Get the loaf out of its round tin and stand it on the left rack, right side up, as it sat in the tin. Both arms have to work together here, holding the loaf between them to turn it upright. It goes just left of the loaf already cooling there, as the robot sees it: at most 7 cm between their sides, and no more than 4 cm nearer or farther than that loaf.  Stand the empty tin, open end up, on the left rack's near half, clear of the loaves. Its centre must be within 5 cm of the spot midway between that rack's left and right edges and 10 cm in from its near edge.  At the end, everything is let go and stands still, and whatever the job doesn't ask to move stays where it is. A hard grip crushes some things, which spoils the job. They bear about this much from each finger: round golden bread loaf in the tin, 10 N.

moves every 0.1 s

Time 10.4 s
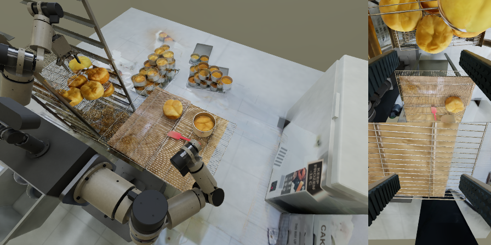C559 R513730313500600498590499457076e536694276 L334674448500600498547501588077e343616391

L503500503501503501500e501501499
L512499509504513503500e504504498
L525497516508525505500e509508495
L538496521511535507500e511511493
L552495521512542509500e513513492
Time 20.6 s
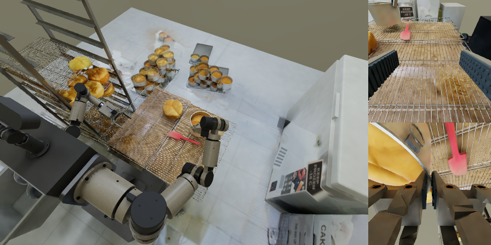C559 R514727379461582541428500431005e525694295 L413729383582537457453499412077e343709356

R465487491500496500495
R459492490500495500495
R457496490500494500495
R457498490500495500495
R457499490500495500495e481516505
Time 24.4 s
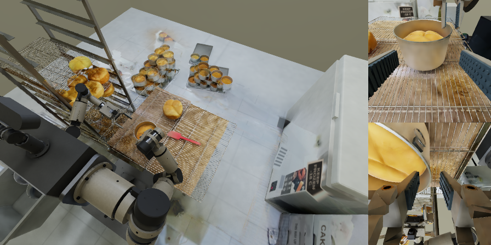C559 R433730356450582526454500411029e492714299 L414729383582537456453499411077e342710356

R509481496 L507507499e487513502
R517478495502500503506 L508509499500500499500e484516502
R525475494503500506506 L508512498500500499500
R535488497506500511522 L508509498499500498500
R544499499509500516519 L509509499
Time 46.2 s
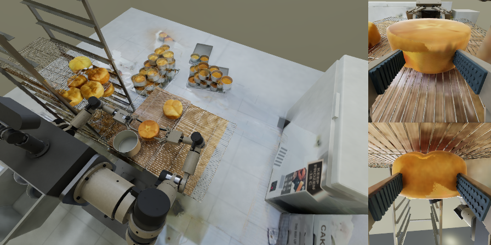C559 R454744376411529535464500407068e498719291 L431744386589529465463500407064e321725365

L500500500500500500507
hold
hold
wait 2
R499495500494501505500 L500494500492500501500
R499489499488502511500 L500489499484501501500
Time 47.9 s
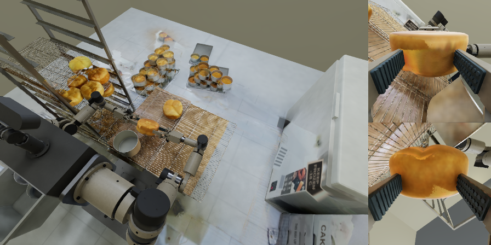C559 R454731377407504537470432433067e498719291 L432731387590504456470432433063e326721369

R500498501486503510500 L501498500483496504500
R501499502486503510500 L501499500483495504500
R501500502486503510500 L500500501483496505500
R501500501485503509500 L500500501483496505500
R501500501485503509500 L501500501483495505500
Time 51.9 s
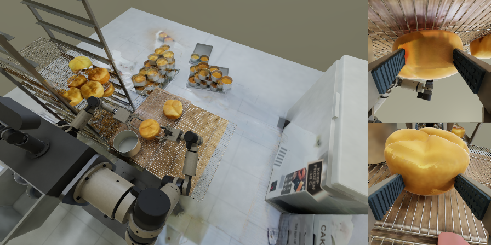C559 R457744379419544539536485592066e503718288 L432744388586544472537486592062e328722360

R500501500497500500500 L501500500499500502500e494503508
R499502500496500501500 L500502500498500503500
R499502500496500501500 L500502501497500502500
R500501500496501501500 L500502501496499502500
R500501500496500501500 L500502500496499502500
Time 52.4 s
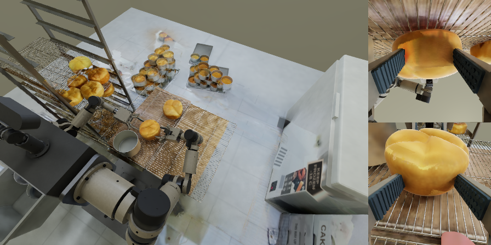C559 R456745379419546536536493593066e503717290 L432746389584546470537493593062e327722363

R500502500496500501500 L500502500497500502500
R500502501496500501500 L500501500497500502500e498500509
R500502500496500501500 L501501500496500502500e497500510
R500502500496500501500 L500503501497500502500
hold
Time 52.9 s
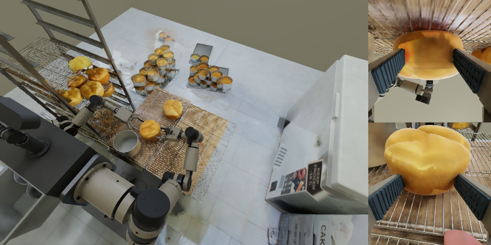C559 R457747379418547532536500593066e503715293 L432746388582547467537500593062e327721366

hold
hold
hold
hold
R500500500500500500514 L500500500500500500514
R500500500500500500509 L500500500500500500514
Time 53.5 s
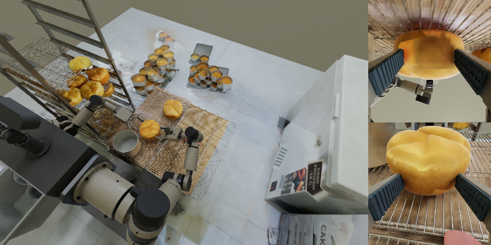C559 R456747379418547532536500593070e503715293 L432747389582547467537500593069e327721366

R500500500500500500507 L500500500500500500510
hold
hold
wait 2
R499501498500505500500 L493492503500497502500
R498502496500510500500 L486484507500494503500
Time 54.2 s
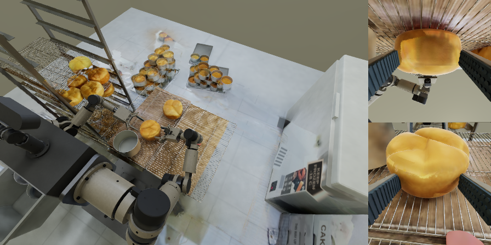C559 R456747379420547537542500591074e502718288 L430744390582548470534500594076e326722364

R497504492500515500500 L479480510501488502500
R496504490500519500500 L472478513501483502500
R493502491500518500500 L470485512501481501500
R491501494500516500500 L471492512501480500500
R492501497500510500500 L473501512500480498500e475511463
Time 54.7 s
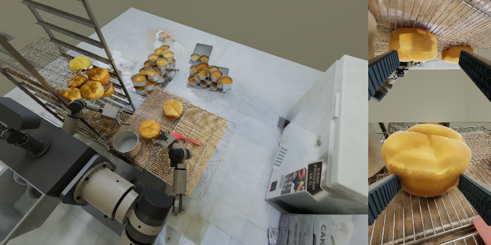C559 R454748376435547560568500574074e492729269 L415736397587550500500499600076e320727349

R493501499500505501500 L476508513499480497500e471510463
R495500503500503500500 L478511521500480497500
R494500505 L482512526501480496500
R493498508500502500500 L484512531501481496500
R493498509 L487513532500483496500e493498484
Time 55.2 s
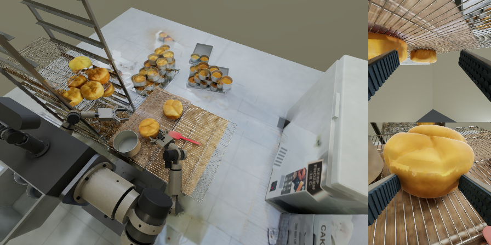C559 R450747378439547563572500570074e487730268 L404741412584543534462499593076e311728332

R491499510500502500500 L490511531500485497500e496499491
R490499512500503500500 L493510526501489498500
R490499512500503501500 L496506518501493498500
R491500512500503500500 L497505512500495499500
R491500512500503500500 L498502506
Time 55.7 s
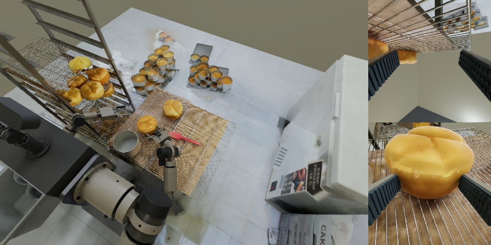C559 R446747385442547567575500566074e482730272 L401745423578539548448500585076e311727329

R491500512500503500500
R491500512
R491500513500502500500
R492499514500503500500
R492499513500503501500
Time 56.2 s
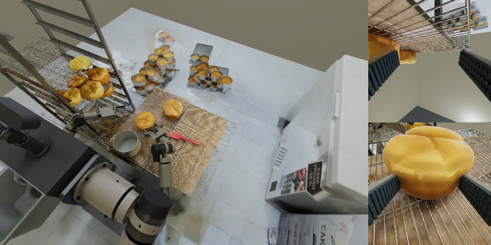C559 R441747392446547570579500562075e476729276 L401745423578539548447500585076e311727329

R492500513
R492500513500502500500
R493499514500503500500
R493500513500503500500
R493500513
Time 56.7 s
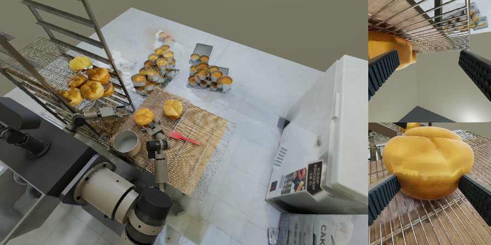C559 R437747399449547572582500558075e472728280 L401745423578539548447500585076e311727329

R493499514500502500500
R494499514
R494500513
R495500514
R495499515
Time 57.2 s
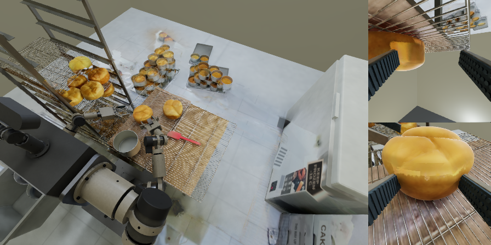C559 R434747407450547573583500556075e469725286 L401745423578539548447500585076e311727329

R495499515
R495499515
R496499514
R496499514
R496500514
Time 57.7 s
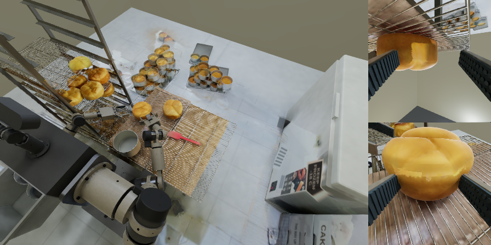C559 R431747415450547573583500556075e469721293 L401745423578539548447500585076e311727329

R496500514e506492513
R496499515e507491514
R497500515
R496499514
R496499512
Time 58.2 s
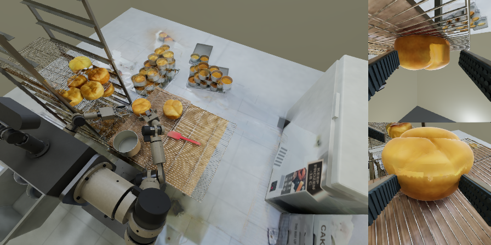C559 R429747422450547573583500556075e470716300 L401745423578539548447500585076e311727329

R497499510
R498499509
R499500506
R499500504e507496504
R503496498e510501499
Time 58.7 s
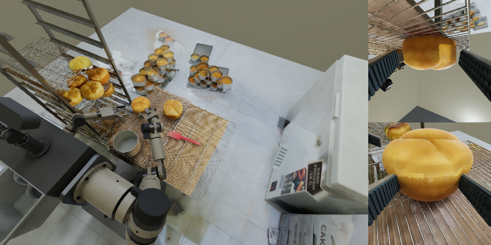C559 R428746426450547573582500557075e472714303 L401745423578539548447500585076e311727329

R507493491
R510482485
R514472480
R512476483
R508485489
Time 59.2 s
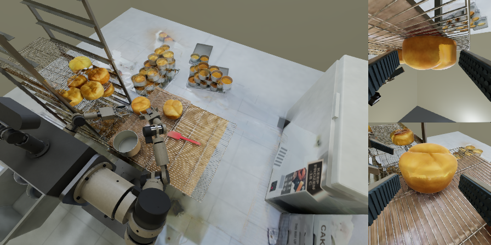C559 R433735418450547573582500557075e476718298 L401745423578539548447500585076e311727329

R504492495e495502498
R501498499e493501500
hold
hold
hold
L509503507500502500500
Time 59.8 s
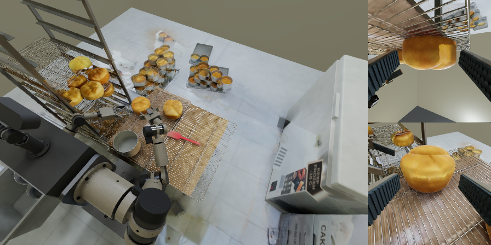C559 R434734417450547573583500556075e475718298 L402745423578540548448500585076e311727330

L518505513500504500500
L519504515501505500500
L519504515501505500500
L513502511500503500500
L507499506
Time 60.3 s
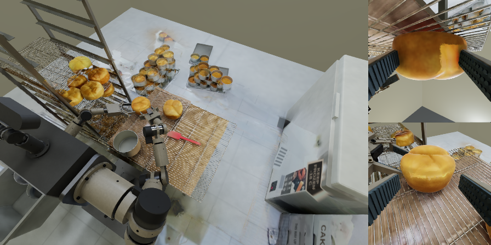C559 R434734417450547573583500556075e475718298 L410747430582540542454500589076e314729342

L507499505500501500500
L508499505e501501511
L509498506
L510498507
L512498508
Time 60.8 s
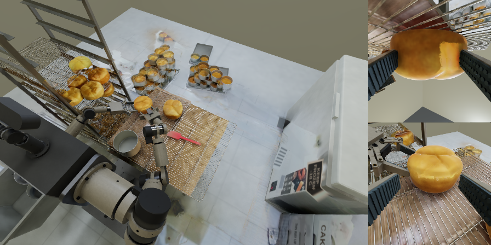C559 R434734417450547573583500556075e474718298 L415747433582540541455500589076e317728347

L513498509
L513498509
L513499509
L513499509
L513499509
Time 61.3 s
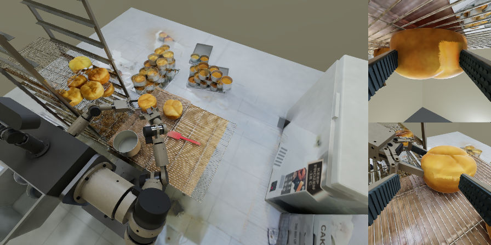C559 R434734417450547573583500556075e474718298 L422747438582540541455500589076e322726353

L513499509
L513498509
L513498509
L513499509e505496515
L513499509500501500500e504496515
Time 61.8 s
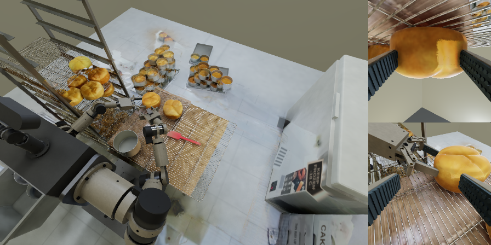C559 R434734417450547573583500556075e474718298 L429747442582540541455501589076e326723359

L512499509
L512499508
L511499507
L509499507
L508499506
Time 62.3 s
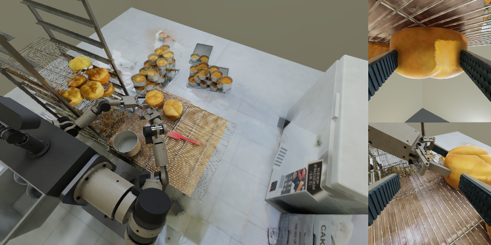C559 R434734417450547573583500556075e474718298 L435747447582540541456501590076e329720365

L505499504
L503499502
L502499501
hold
hold
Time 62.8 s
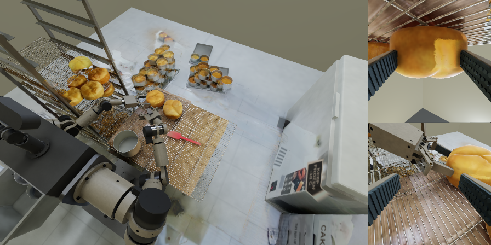C559 R434734417450547573583500556075e474718298 L436747447582540541456501590076e330720365

hold
L494496492
L488492484
L485491479
L483490478
L487492483
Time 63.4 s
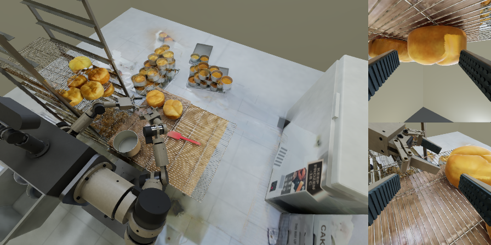C559 R434734417450547573583500556075e474718298 L429742438582540541456500590076e327723357

L492495489
L496498494
hold
hold
hold
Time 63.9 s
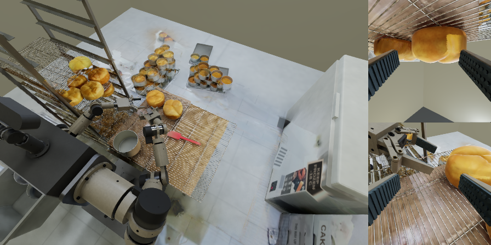C559 R434734417450547573583500556075e474718298 L428741436582540541456500590076e326724354

hold
hold
hold
hold
hold
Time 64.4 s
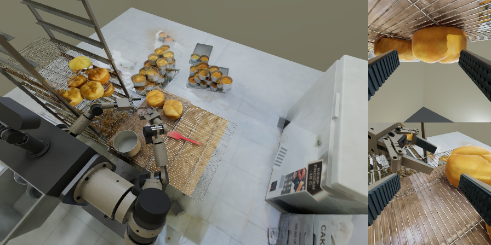C559 R434734417450547573583500556075e474718298 L428741436582540541456500590076e326724354

hold
hold
hold
hold
hold
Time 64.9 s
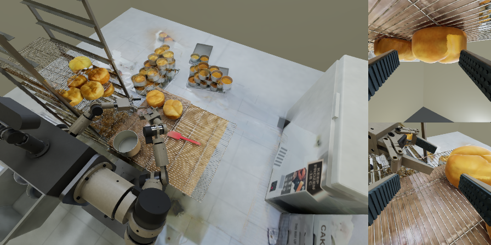C559 R434734417450547573583500556075e474718298 L428741436582540541456500590076e326724354

done
